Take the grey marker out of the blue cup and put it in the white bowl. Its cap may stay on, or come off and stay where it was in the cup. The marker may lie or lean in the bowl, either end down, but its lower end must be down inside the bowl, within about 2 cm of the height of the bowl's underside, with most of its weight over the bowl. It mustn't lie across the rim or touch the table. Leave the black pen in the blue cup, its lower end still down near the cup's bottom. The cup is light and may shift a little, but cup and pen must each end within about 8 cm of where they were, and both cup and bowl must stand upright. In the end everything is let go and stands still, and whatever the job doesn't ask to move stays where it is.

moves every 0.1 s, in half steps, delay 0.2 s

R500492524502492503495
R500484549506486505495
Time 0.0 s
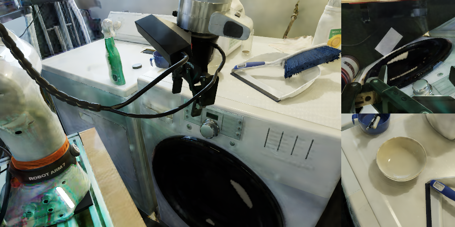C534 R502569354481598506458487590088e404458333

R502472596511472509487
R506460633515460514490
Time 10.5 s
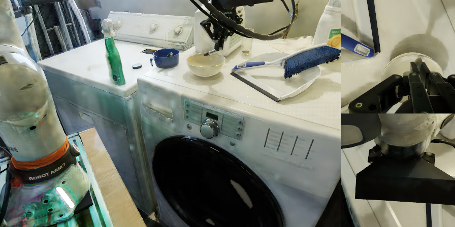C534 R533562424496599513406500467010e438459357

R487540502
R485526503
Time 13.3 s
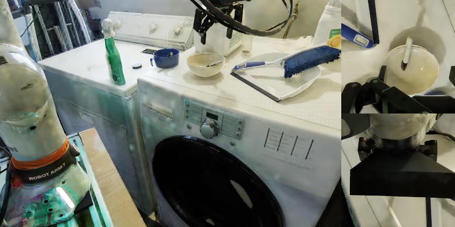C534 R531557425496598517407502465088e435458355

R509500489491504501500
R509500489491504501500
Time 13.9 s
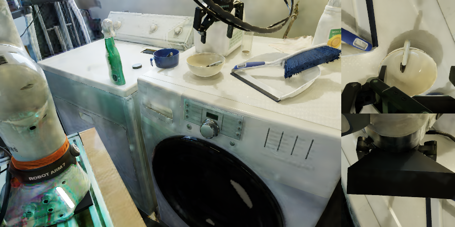C534 R531556424496599514406501466088e434458354

R504504502
hold
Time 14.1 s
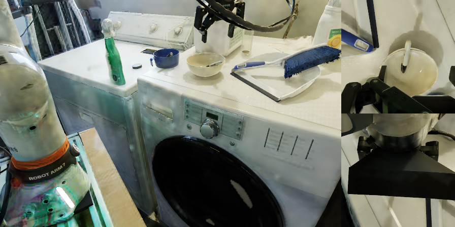C534 R531555424496599514406500466088e435458355

hold
hold
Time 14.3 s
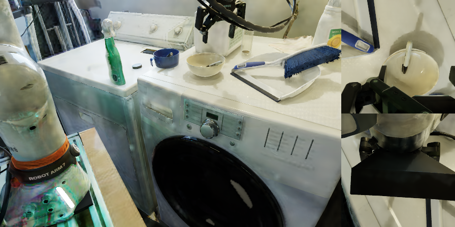C534 R532556424495599513406500466088e436459355

hold
hold
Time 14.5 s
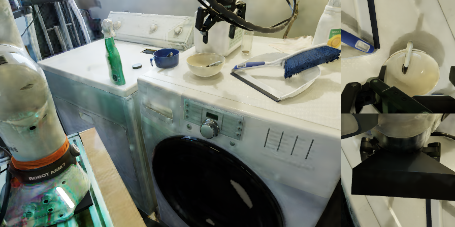C534 R532556424495599513406500466088e436459355

hold
hold
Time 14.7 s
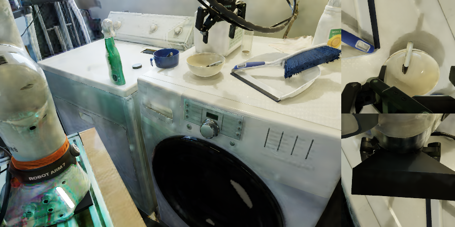C534 R532556424495599513406500466088e436459355

hold
hold
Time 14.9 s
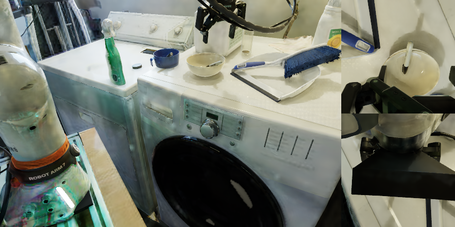C534 R532556424495599513406500466088e436459355

hold
hold
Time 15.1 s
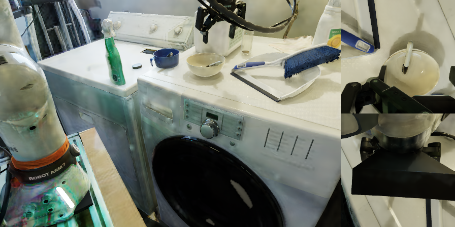C534 R532556424495599513406500466088e436459355

hold
hold
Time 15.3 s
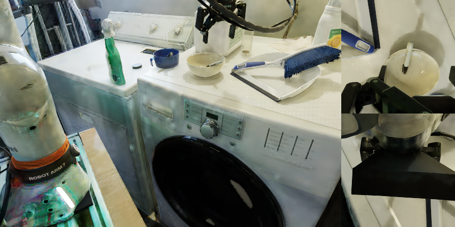C534 R532556424495599513406500466088e436459355

hold
hold
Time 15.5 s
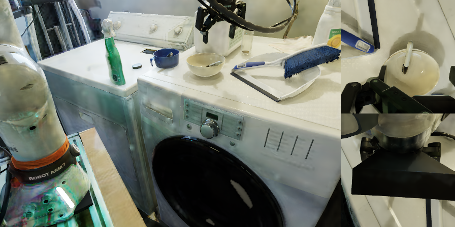C534 R532556424495599513406500466088e436459355

done
